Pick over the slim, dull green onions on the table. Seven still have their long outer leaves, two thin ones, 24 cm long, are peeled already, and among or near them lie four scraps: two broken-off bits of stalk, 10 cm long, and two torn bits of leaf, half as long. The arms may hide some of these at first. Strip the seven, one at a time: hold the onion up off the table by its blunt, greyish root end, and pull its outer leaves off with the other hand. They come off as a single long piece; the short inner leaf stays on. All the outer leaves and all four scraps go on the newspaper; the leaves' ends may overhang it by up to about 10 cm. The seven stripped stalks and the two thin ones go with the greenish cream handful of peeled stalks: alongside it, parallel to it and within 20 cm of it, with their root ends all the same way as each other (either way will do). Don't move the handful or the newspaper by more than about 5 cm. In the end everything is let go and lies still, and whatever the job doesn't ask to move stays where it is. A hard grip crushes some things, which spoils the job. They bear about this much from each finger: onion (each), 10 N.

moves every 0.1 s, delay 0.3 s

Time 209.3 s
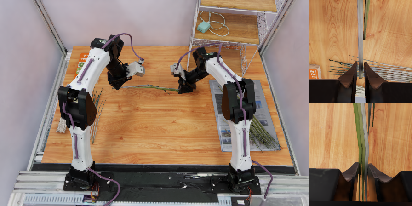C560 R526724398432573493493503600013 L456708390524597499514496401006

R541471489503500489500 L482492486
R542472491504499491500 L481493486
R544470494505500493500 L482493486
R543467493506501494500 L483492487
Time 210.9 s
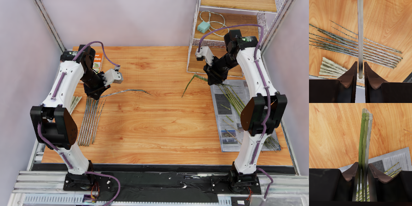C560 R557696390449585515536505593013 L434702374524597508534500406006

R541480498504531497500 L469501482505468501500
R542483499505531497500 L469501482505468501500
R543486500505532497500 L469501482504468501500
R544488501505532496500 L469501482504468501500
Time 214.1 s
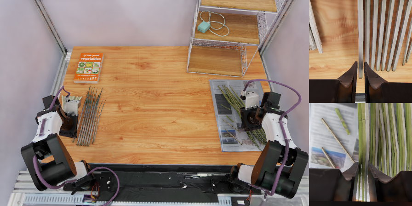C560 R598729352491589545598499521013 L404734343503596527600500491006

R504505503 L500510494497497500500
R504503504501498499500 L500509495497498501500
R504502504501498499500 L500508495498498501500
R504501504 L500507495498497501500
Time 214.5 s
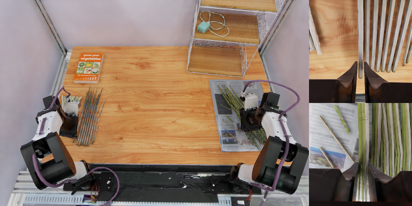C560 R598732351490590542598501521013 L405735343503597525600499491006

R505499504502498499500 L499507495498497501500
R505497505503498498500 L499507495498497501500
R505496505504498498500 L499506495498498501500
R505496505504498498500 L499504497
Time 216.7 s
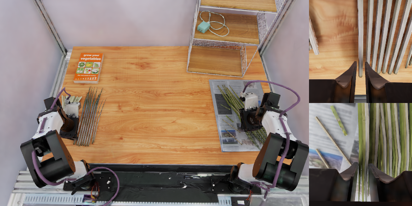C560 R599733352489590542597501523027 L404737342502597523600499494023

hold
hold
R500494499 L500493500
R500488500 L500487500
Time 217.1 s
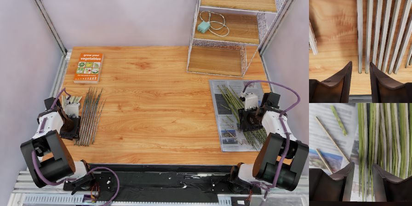C560 R599733352489590542597501523028 L404737342502597523600499494023

R500472500 L500471501
R500457501 L499456502
R500440499501500500540 L498437505502500501540
R499431496500500500540 L499427502501500500540
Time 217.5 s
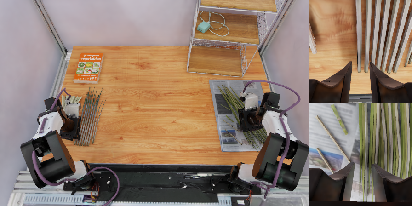C560 R599732352489590541597501523028 L405736341503598522600499494023

R497438491497500501532 L502432496499499499536
R495448488495500502505 L504441491497499498508
R494469484493500503500 L506461487495499497505
R494482484493500503500 L506474488495499497500
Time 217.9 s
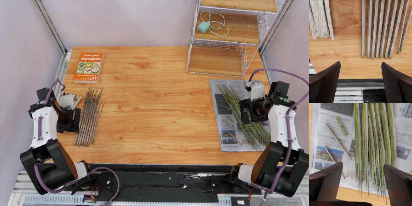C560 R601714356491588547597497523067 L403719345500596527600502493063

R496494486493500503500 L504485490496499498500
R497498490495500502500 L502490494
R499499494497500501500 L501492498
R500500497 L500492500
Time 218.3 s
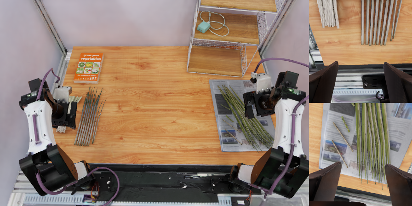C560 R600702354490589545597499523070 L404707343502597524600500493069

R500499498 L499492502
L498492502
L498494502
L499497501
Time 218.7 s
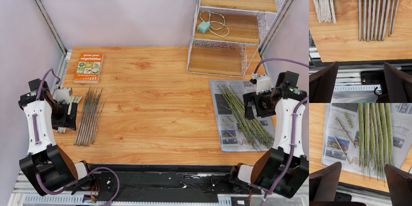C560 R599702353490590543597500523070 L405707341502597522600499494069

hold
hold
hold
hold
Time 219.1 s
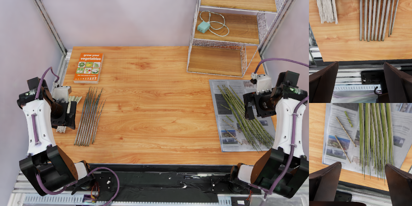C560 R599702353490590543597500523070 L404705342502597524600500494069

hold
hold
hold
hold
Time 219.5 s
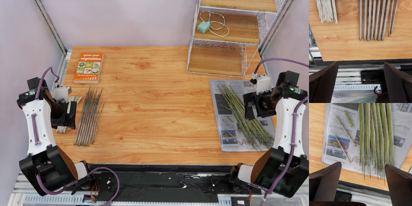C560 R599702353489590542597501523070 L404705342502597523600499494069

hold
hold
hold
hold
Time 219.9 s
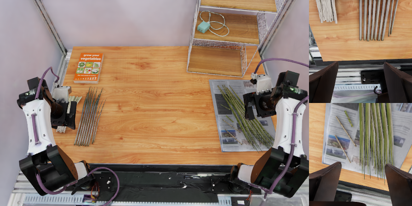C560 R599702353489590542597501523070 L404706342502597523600499494069

hold
hold
hold
hold
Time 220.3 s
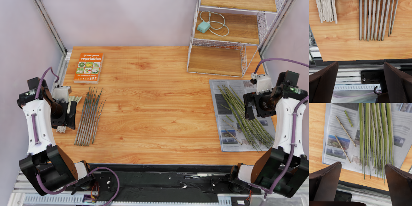C560 R599702353489590542597501523070 L404706342502597523600499494069

hold
hold
hold
hold
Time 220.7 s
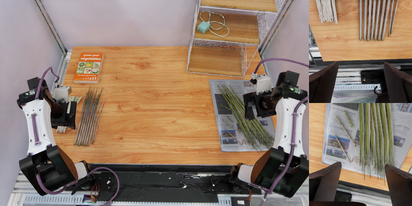C560 R599702353489590542597501523070 L404706342502597523600499494069

done
